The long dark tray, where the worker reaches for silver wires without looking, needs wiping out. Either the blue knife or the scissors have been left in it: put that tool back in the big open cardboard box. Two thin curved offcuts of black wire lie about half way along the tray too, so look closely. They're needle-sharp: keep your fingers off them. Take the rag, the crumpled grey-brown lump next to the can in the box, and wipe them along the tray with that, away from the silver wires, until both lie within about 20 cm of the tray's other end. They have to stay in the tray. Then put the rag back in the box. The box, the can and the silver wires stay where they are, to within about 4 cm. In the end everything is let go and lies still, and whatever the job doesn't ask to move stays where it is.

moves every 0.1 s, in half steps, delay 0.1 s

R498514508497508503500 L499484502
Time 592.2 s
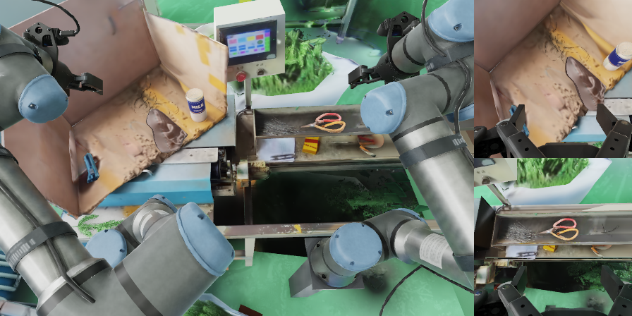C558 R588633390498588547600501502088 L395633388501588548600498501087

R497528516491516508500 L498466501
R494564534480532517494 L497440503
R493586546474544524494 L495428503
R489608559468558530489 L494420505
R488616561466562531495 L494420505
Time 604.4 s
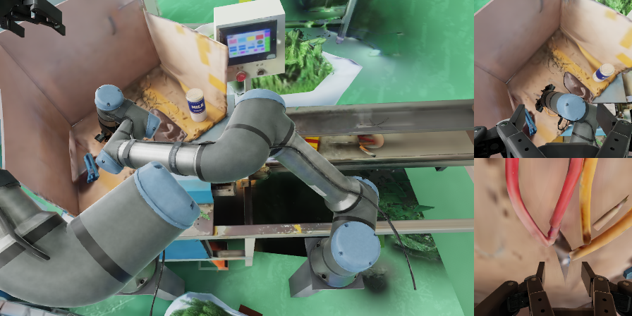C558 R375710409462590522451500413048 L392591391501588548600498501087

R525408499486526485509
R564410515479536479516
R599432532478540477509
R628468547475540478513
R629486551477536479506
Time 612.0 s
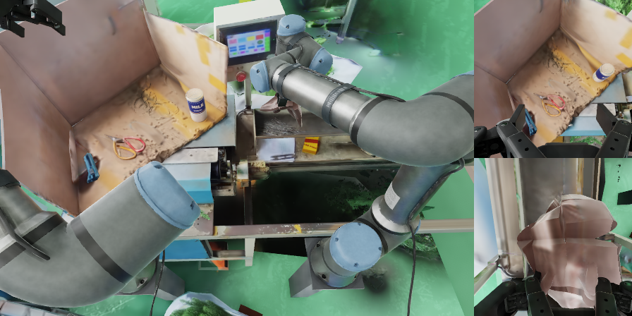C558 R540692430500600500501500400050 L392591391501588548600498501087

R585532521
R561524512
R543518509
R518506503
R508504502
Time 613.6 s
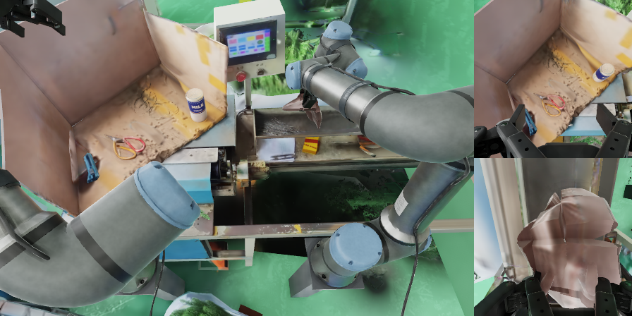C558 R560698434478598499502500400050 L392591391501588548600498501087

R540506499500500548490
R536506498500500542490
R535518500500500521490
R539526501500500508490
R537532501
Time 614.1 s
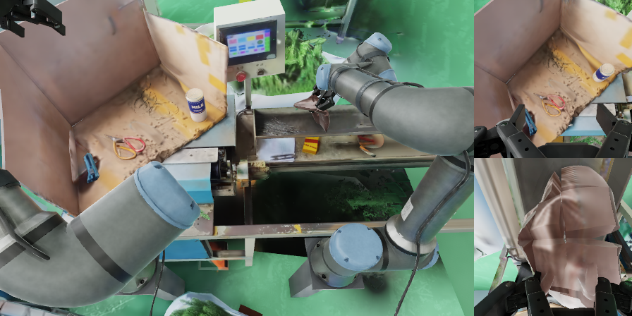C558 R569700434450587499502500400050 L392591391501588548600498501087

R540534499
R536530498
R537526501
R537522501499500498490
R539522501499500496490
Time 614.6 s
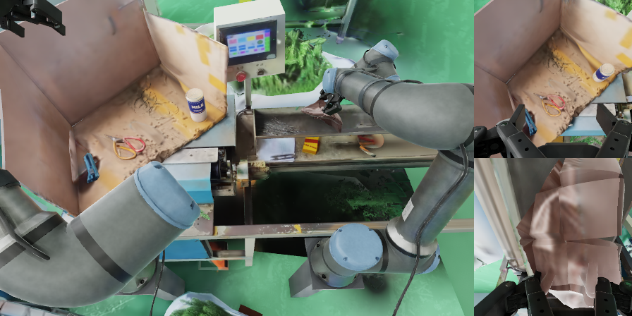C558 R578706434450587499502500400050 L392591391501588548600498501087

R543522502499500489490
R548524502501500484490
R548522502501500477490
R548520502501500475490
R544518501500500471490
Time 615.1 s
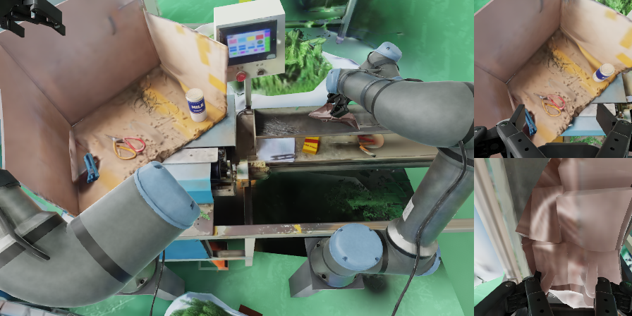C558 R588711434460592499502500400050 L392591391501588548600498501087

R544516501501500469490
R544514501501500467490
R546512501501500467490
R548512502501500467490
R548512502501500467490
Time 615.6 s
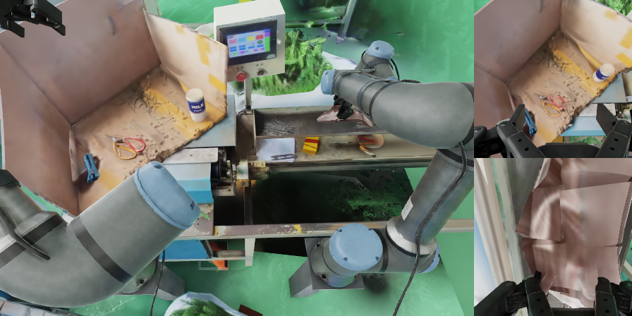C558 R598715434484599500502500400050 L392591391501588548600498501087

R539510501501500475490
R529506500500500479490
R515502500501500490490
R506502500
hold
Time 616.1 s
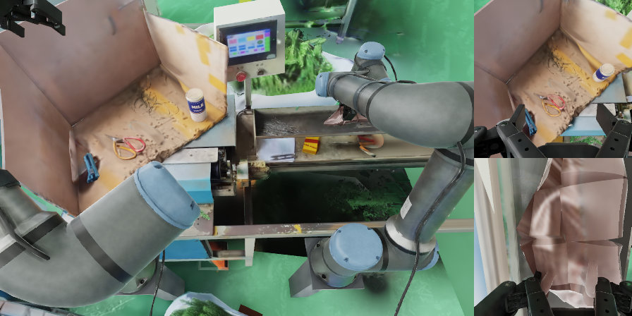C558 R605717434500600500502500400050 L392591391501588548600498501087

hold
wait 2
R498482499499500502490
R498464499499500504490
R495428503500500508490
R493404504501500511490
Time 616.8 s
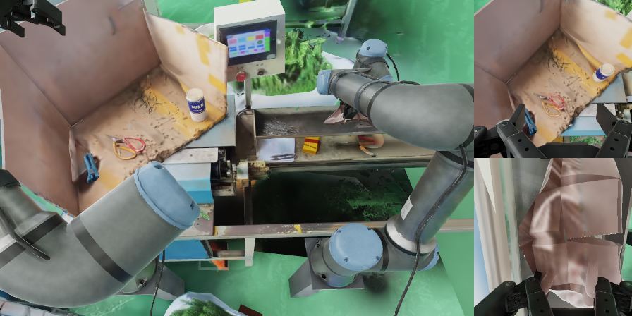C558 R605713434499600500502500400050 L392591391501588548600498501087

R474388505501500517490
R457388504500500521490
R422404504500500535490
R399418503499500546490
R378444503499500552490
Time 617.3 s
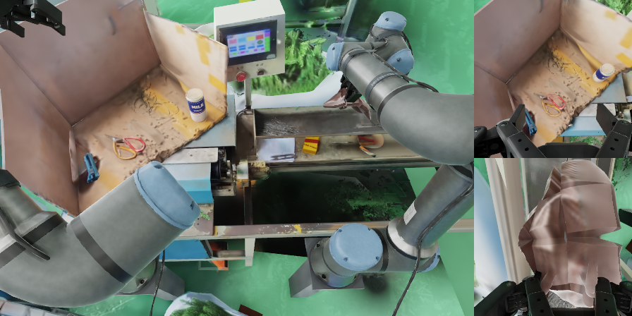C558 R595691435480598499502500400050 L392591391501588548600498501087

R374458502500500550490
R375476500500500548490
R375488498499500546490
R389496500499500539490
R402502500498500535490
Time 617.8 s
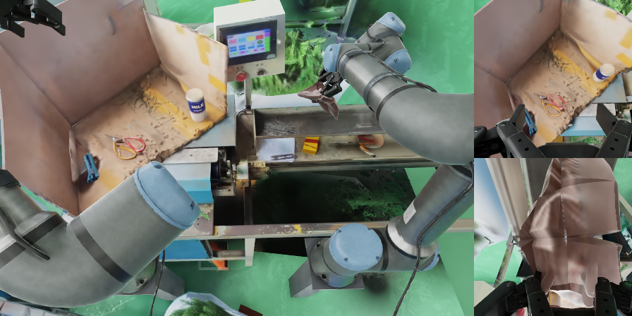C558 R567683435445584499502500400050 L392591391501588548600498501087

R434504499499500525490
R452504498499500516490
R479502500500500506490
R489502501
hold
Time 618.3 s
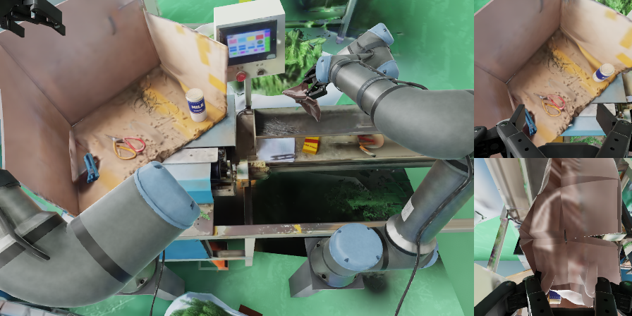C558 R555683435433574499502500400050 L392591391501588548600498501087

hold
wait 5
R506502500499500510490
R511502499499500518490
R523502499499500537490
R530504498498500548490
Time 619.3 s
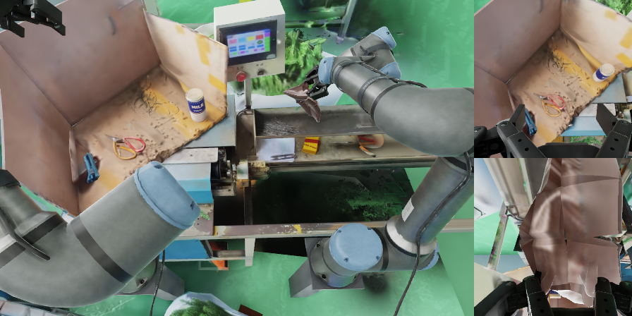C558 R556683435427569499502500400050 L392591391501588548600498501087

R537506501498500556490
R535506502498500556490
R533506501499500546490
R533508501500502535490
R537516501501500519490
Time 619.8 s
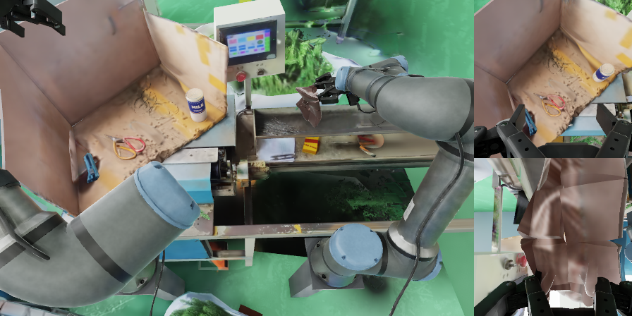C558 R563685435407536498502499400050 L392591391501588548600498501087

R543524502501500511490
R549528502
R554530501
R560526501
R563524500501500498490
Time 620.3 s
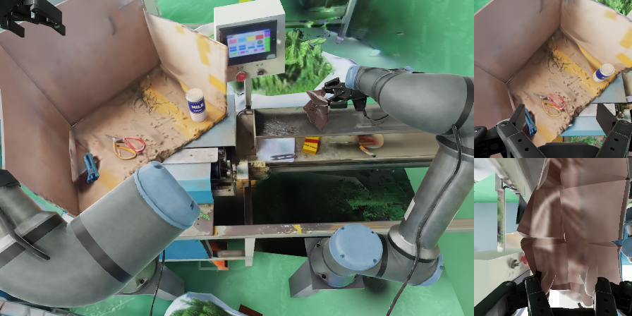C558 R573690435404529498502500400050 L392591391501588548600498501087

R563524500501502496490
R560526501500500494490
R556532500500500492490
R554536501500500492490
R551540498501500490490
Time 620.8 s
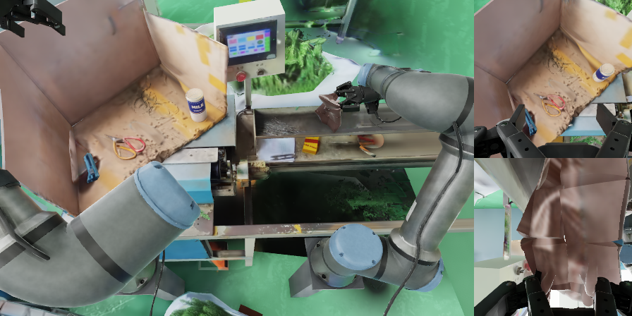C558 R586696435406533498502500400050 L392591391501588548600498501087

R551544498499500489490
R544538499499500483490
R540534499499500481490
R532528497500500465490
R528524496502500452490
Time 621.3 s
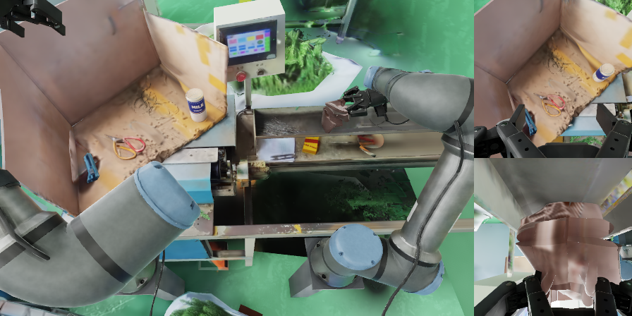C558 R596705435410544498502500400050 L392591391501588548600498501087

R524518497501500442490
R523518499500500444490
R523518499500500444490
R526520497503500442490
R526518497503500442490
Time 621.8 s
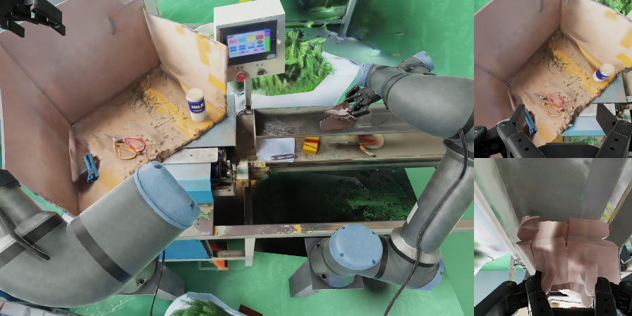C558 R602710435437578498502499400049 L392591391501588548600498501087

R526518497503500442490
R527518500501500442490
R528518498501500442490
R528518498501500448490
R526516497502500452490
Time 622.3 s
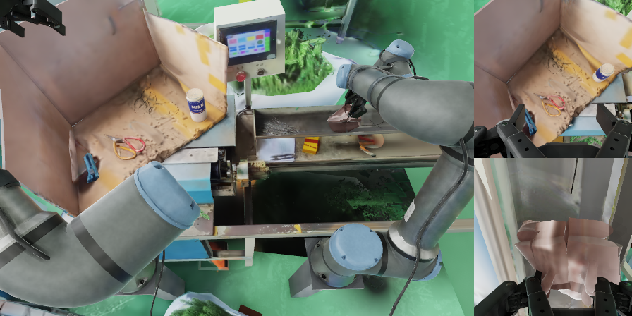C558 R608714435478597499502500400049 L392591391501588548600498501087

R519512499500500465490
R513506500500500473490
R506502500500500487490
hold
hold
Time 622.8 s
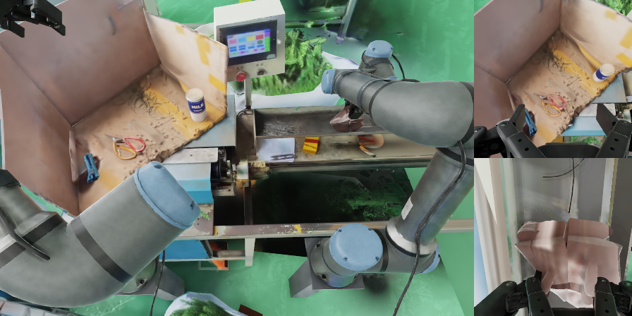C558 R611716435500600500502500400049 L392591391501588548600498501087

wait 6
R513502500
R527502502
R543502504
R548502506
R558502503
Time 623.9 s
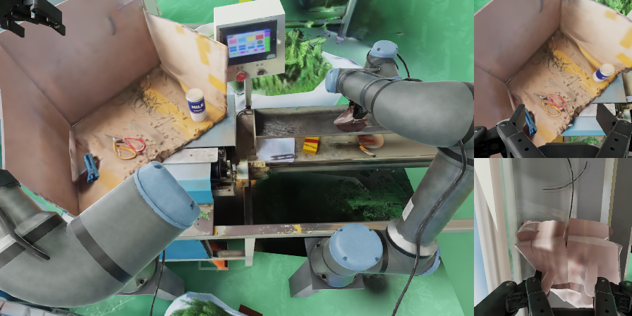C558 R617716435500600500502500400049 L392591391501588548600498501087

R562500502
R566500501
R566500503
R568500502
R568500502
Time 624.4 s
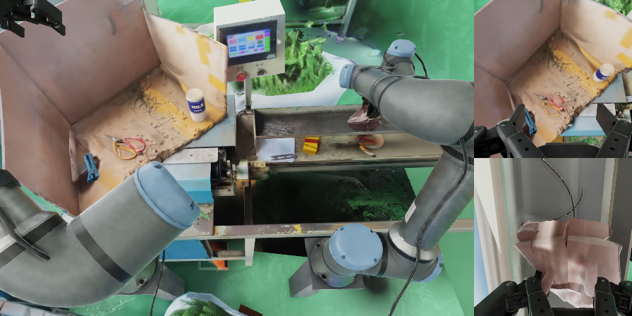C558 R631716435500600500502500400049 L392591391501588548600498501087

R579500503
R587502503
R593500503
R591500502
R593500503
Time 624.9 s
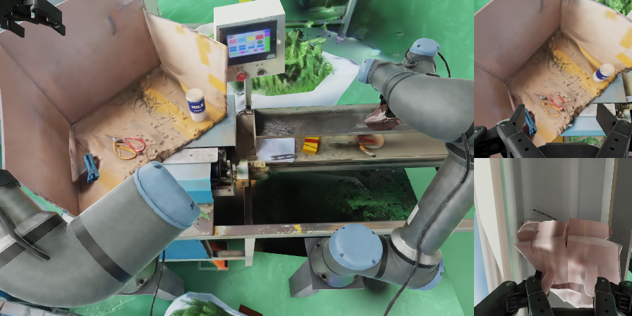C558 R649716436500600500502500400049 L392591391501588548600498501087

R593502503
R593500503
R591500502
R594500501
R594502501
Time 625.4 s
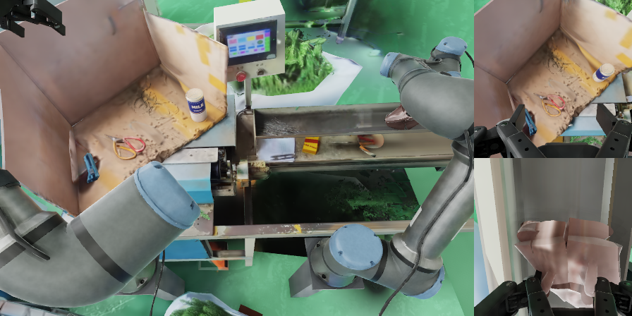C558 R670715436500600500502500400049 L392591391501588548600498501087

R593502503
R591502502
R593500503
R593502503
R593502503
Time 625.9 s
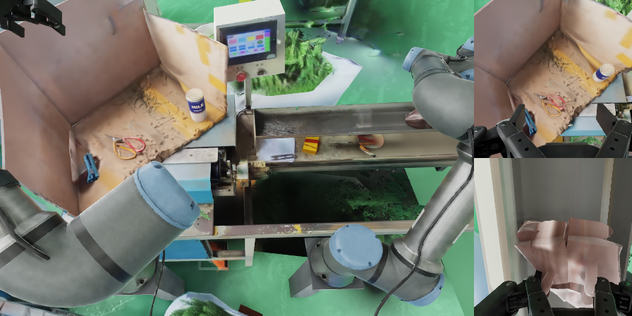C558 R691715437500600500502500400049 L392591391501588548600498501087

R591502502
R594502501
R593502503
R589502502
R583502502
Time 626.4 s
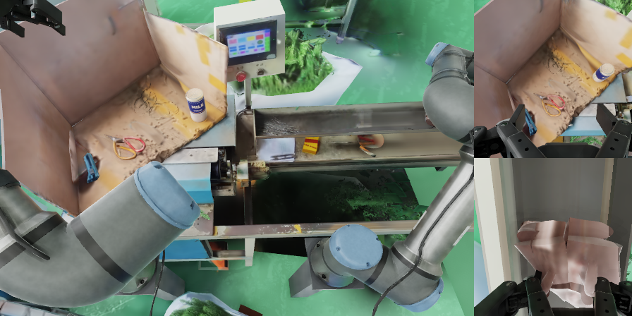C558 R713714437500600500502500400049 L392591391501588548600498501087

R565502501
R546502501
R520488502
R508472502
R499440502
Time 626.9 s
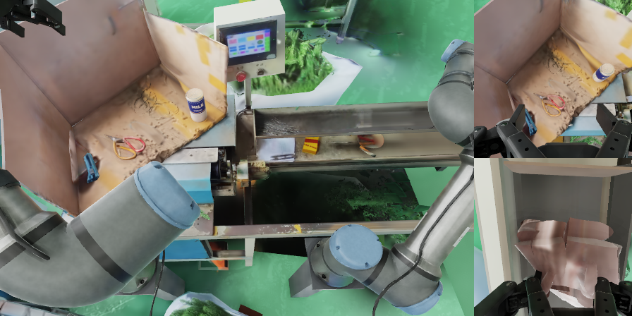C558 R724713437500600499502499400049 L392591391501588548600498501087

R499416502
R498396501
R495396503
R470402502501500496490
R448410505502500492490
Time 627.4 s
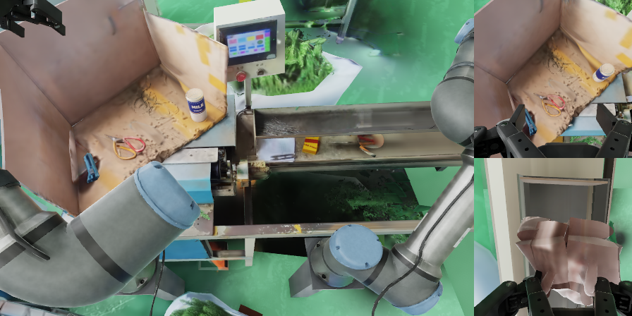C558 R723694437500600499502499400049 L392591391501588548600498501087

R405436503501500482490
R382454504501500475490
R366474502500500473490
R375476505501500475490
R397484503501500482490
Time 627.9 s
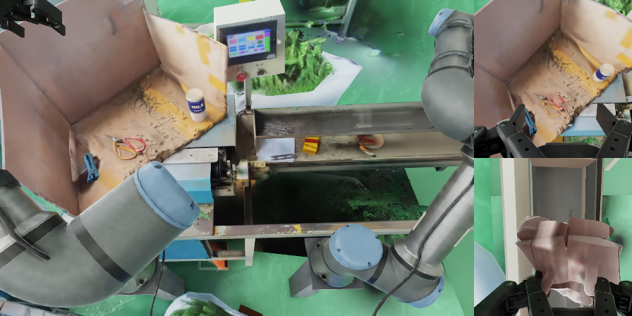C558 R701683437515599500502500400049 L392591391501588548600498501087

R411486503501500484490
R441490501501500490490
R457492504500500492490
R482496503
R491498502
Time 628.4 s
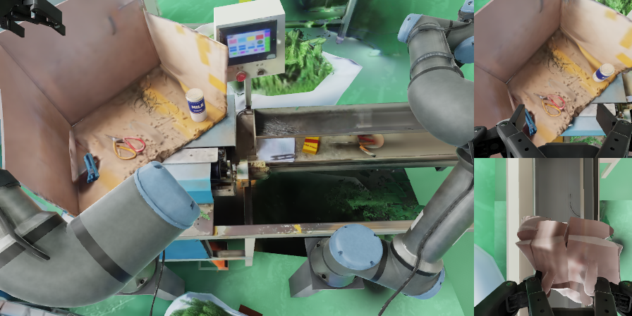C558 R685680438525597500502500400049 L392591391501588548600498501087

hold
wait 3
R485502500
R469506499499500496490
R433514495500500494490
R411518492500500492490
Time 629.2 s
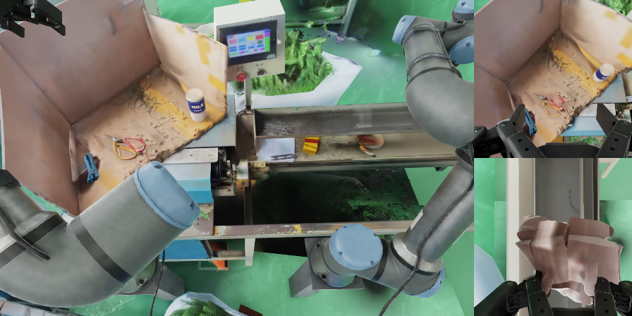C558 R681681437527596500502500400049 L392591391501588548600498501087

R386522489501500490490
R380522489502500488490
R374524489500500487490
R376524488501500490490
R378526489499500489490
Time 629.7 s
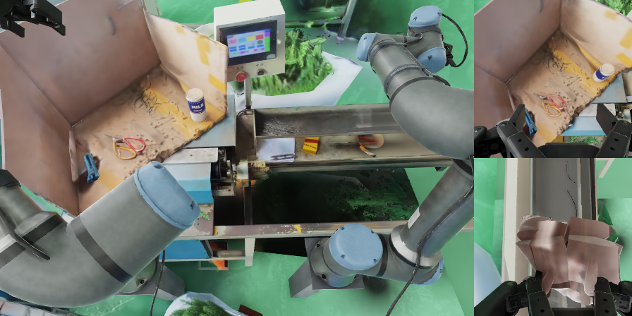C558 R656686435535594500502500400049 L392591391501588548600498501087

R383524488501500490490
R398520491500500492490
R415518491500500492490
R441512495
R459510496
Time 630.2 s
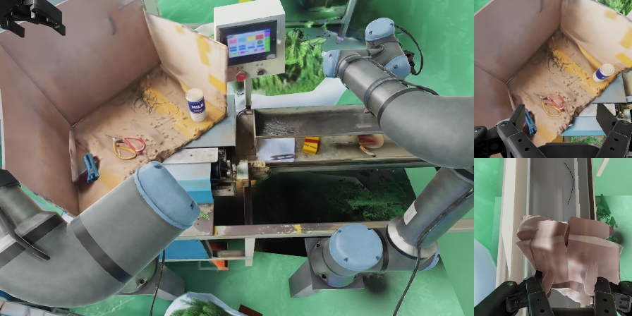C558 R633691433541591501502500400049 L392591391501588548600498501087

R482504499
R492502500
hold
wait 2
R504508499500500508490
R510516501499500516490
